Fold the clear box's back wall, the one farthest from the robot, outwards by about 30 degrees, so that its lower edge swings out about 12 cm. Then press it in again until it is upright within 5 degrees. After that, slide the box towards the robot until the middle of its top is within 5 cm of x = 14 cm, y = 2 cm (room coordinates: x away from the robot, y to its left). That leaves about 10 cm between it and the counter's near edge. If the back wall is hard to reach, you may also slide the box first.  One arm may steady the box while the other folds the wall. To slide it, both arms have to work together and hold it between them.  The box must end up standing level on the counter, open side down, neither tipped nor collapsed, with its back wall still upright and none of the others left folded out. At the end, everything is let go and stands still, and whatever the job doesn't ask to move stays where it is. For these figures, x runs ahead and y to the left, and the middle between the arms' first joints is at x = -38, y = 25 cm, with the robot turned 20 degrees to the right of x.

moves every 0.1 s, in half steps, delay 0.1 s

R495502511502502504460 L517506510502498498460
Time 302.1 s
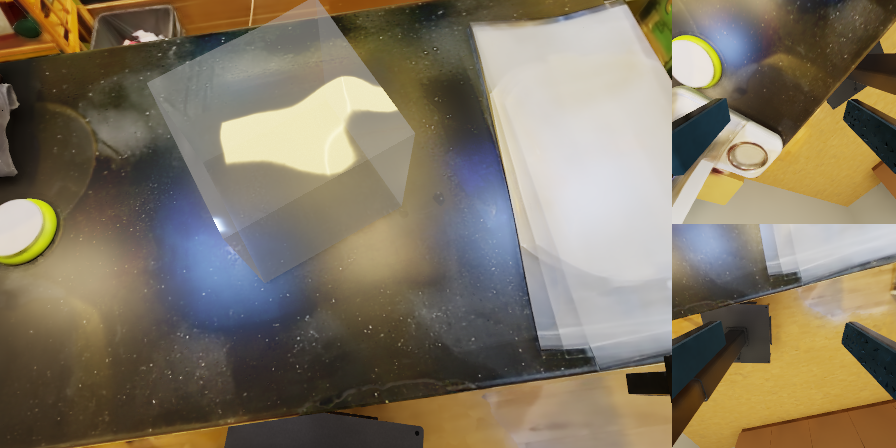C568 R579613245499600500600501490094e611573203 L372603270502600492568493427094e334567242

R496504519503506506460 L533512520502494498460
R488506534503510510460 L557522536504488496460e516484512
R483508542506512513460e512486497 L576528547505484493460e524484517
R477508557508516519460e512488497 L589532558505484493460
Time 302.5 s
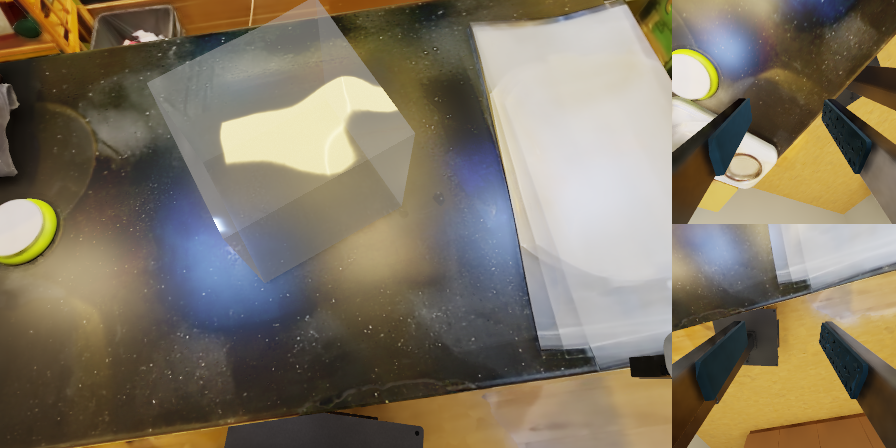C568 R575613251492600503599508486051e610573203 L382607275505600494572492431051e338566244

R474508568509518523460 L602536563507484493460
R468512574511518525469 L591534556509476491469
R467514576511520525483 L578530549513468486482
R467512576511520525500 L559526539514462484500
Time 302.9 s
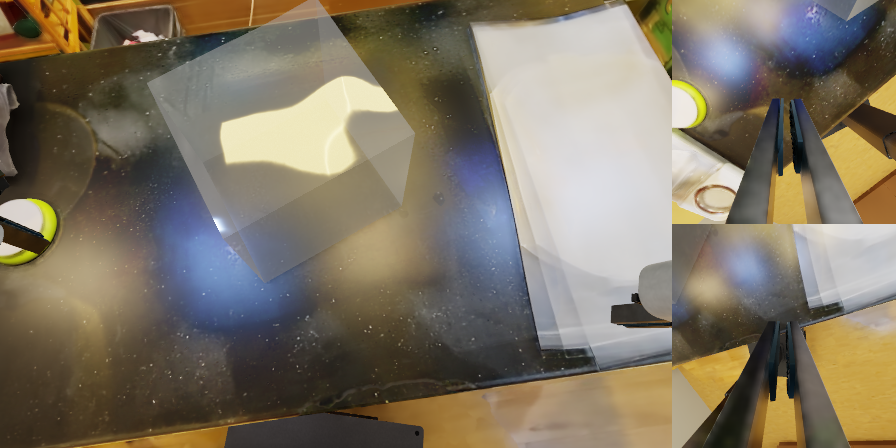C568 R568615266475596512593527476002e609574204 L401613287512599502581491442002e349568246

R465512577511520525500 L546522531516458482500
R465514577509520527500 L538522528516456482500
R467514576509520527500 L535524526516458482500
R466514574511520525500 L537522526518458482500
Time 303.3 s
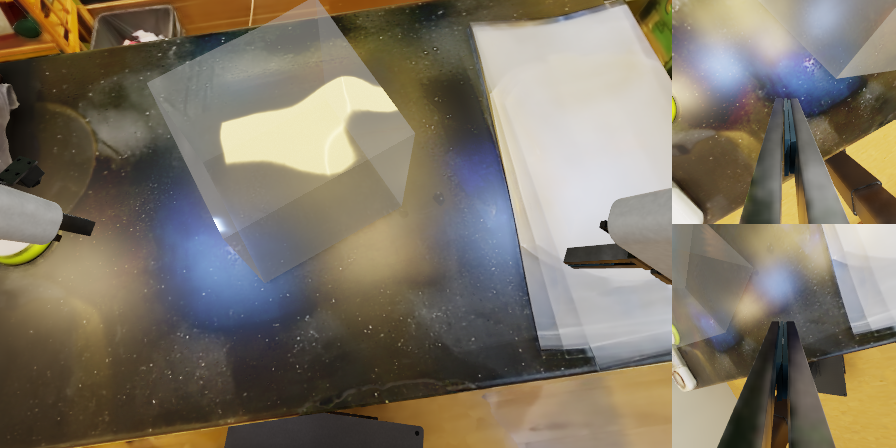C568 R559617283459588524581547466000e603578205 L411618293521596519594485469000e352578242

R466514574511520525500 L537522526518456482500
R470514570511520525500 L535520524516458482500
R469512566511518525500 L531520523516458482500
R471512562509518527500 L529518521516456482500
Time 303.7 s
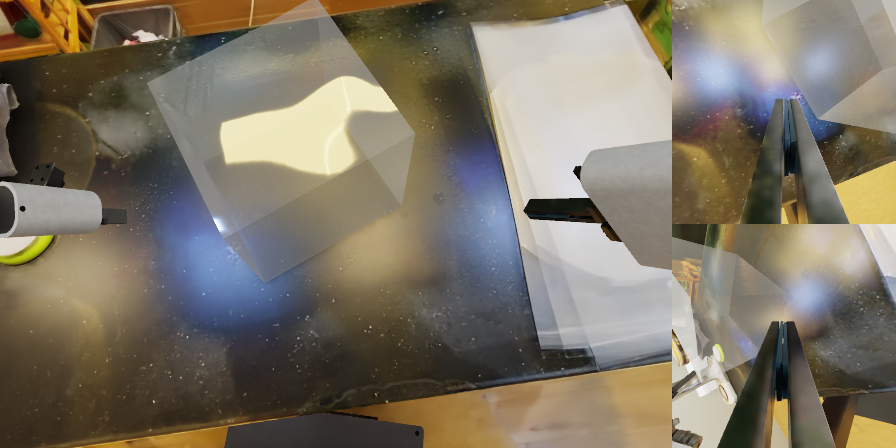C568 R551618299447576539565565460000e596584206 L419622299525589538597474497000e356590235

R475512559509520527500 L527516521516456482500
R473514560509518521500 L524514519518458482500
R469516562506514517500 L522514518518458482500
R464514569506512515500 L518510516516456482500
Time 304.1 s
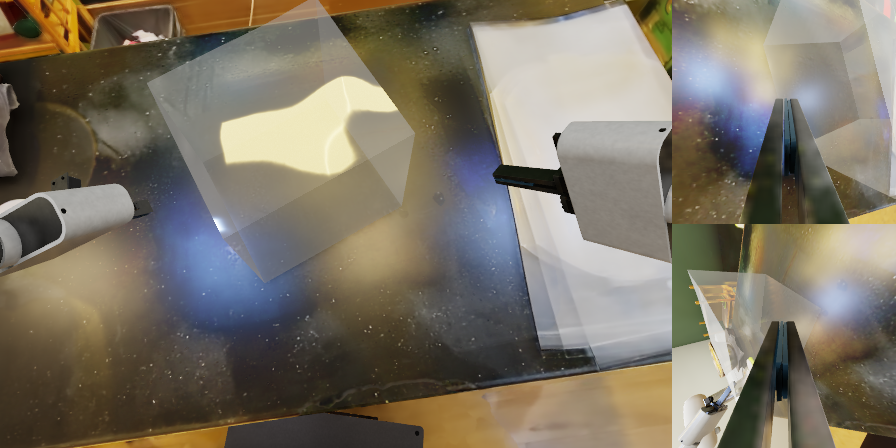C568 R543620313440562551546578458000e588588207 L425624303522579557588459523000e364600226

R460512571506510513500 L516508512516458482500
R458512567506510515500 L514506513516458484500
R457510565506512517500 L514508513516456484500
R464512553506512515500 L511506511516462484500
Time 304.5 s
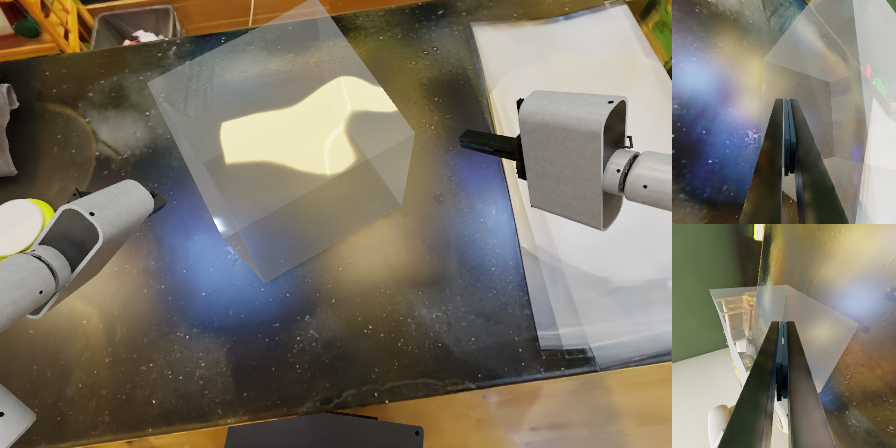C568 R534622328438552559533585459000e577585213 L429625306511569571570444544000e374607217

R471508544505510511500 L509506507514466486500
R483508530503506508500 L507504505509474491500
R488504521503504506500 L507502505505484495500e514498500
R497504508 L500502504504492498500e497496506
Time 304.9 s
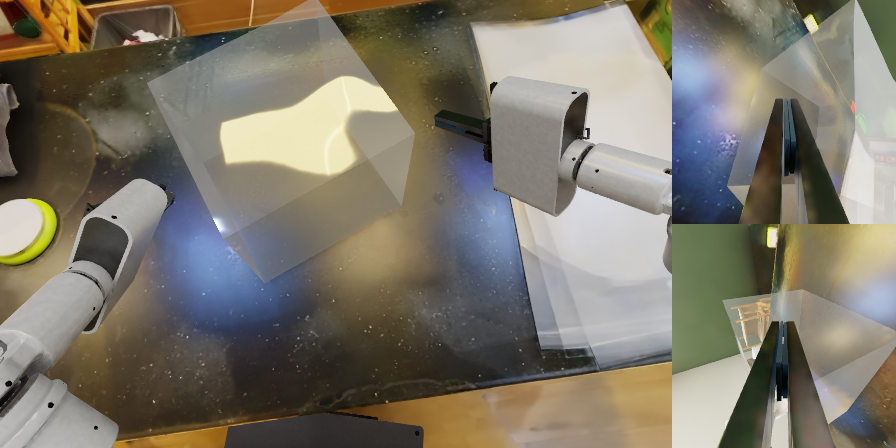C568 R528623336437545564523589461000e570581217 L431625307501563578555434552000e383610211

R504504500 L496502502
R506506497 L496504502
R506506499 L496502502
R508506499 L496502502
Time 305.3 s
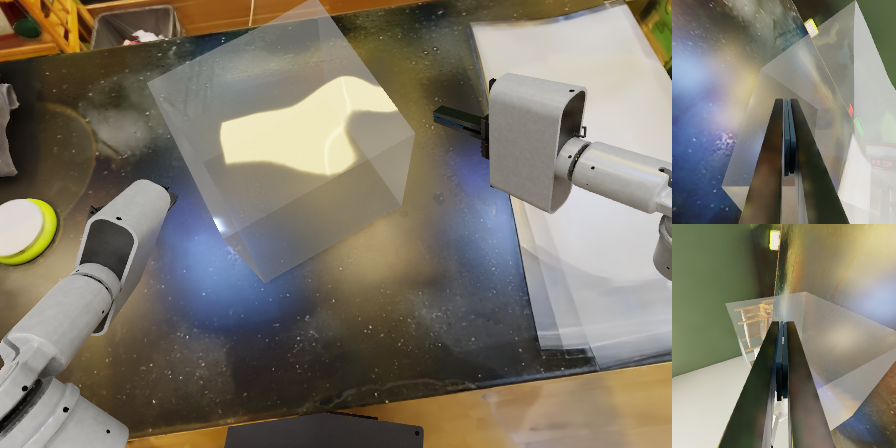C568 R527623337438543565521590461000e569580218 L432626307500562579552433553000e383610212

R506504497
hold
hold
hold
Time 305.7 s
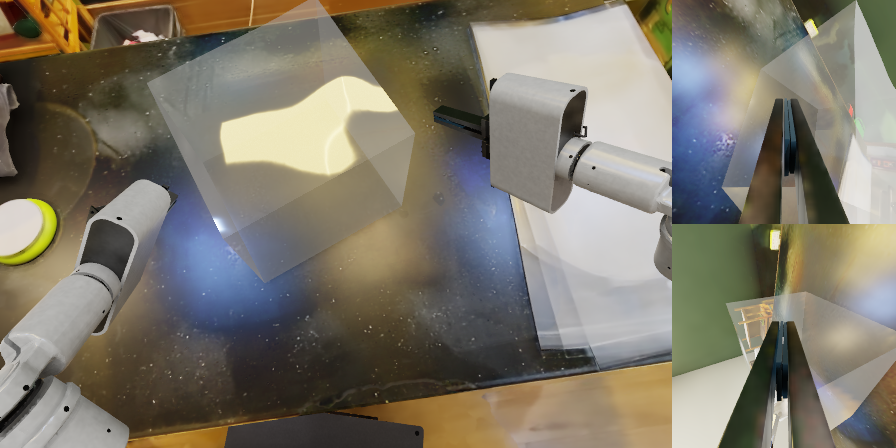C568 R527623337437543565521590461000e569580218 L432626307500562579552433553000e383609212

hold
R482502498 L507500507
R463502496 L514500514
R449502494498500500500 L520500520
R441504493 L523500523500502500500
